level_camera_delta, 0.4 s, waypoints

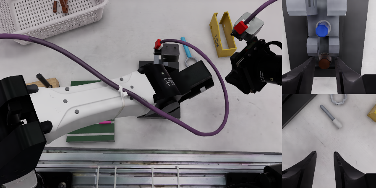R 219 540 259, -49 71 51, 72 -1 70, 26. L 48 633 233, 1 85 53, 100 1 -3, 31. Camera 690, -1 93 36, 100 1 0

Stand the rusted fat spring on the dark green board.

R500500500500500500499 L500500500500500500477
